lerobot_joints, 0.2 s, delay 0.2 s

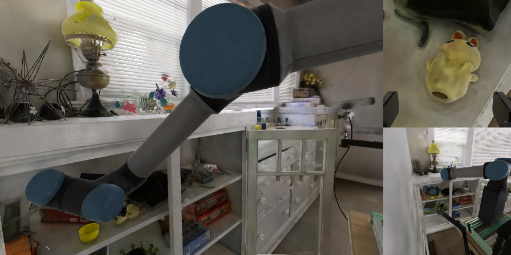R joints -159 10 33 -139 -139 83, 781 248 70, 33 -68 -66, -90 -44 0, 85. Camera 193 554 421, 61 -79 -11, -79 -61 -2
{"j1.pos": -158.8, "j2.pos": 10.4, "j3.pos": 33.3, "j4.pos": -139.0, "j5.pos": -138.7, "j6.pos": 82.9, "grip.pos": 100}

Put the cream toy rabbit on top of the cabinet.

{"j1.pos": -160.0, "j2.pos": 14.6, "j3.pos": 27.2, "j4.pos": -136.5, "j5.pos": -138.7, "j6.pos": 83.7, "grip.pos": 100}
